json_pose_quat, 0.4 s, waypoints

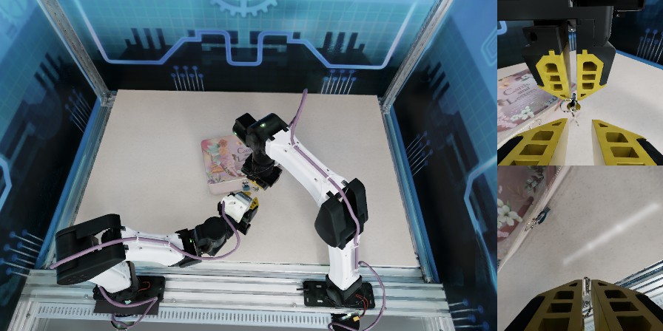R 273 -66 167, -7 4 -100, -57 -82 1, 6. L 230 -43 163, 80 -58 -15, -58 -81 0, 19. Camera -121 -44 965, 50 1 -87, 3 -100 0
{"right": {"position": [0.273, -0.066, 0.167], "rotation": [0.010, -0.953, 0.301, 0.041], "gripper": 0.006}, "left": {"position": [0.230, -0.043, 0.163], "rotation": [0.198, 0.722, -0.234, 0.620], "gripper": 0.019}}

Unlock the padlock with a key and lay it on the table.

{"right": {"gripper": 0.000}, "left": {"position": [0.243, -0.043, 0.163], "rotation": [0.194, 0.728, -0.231, 0.616], "gripper": 0.027}}
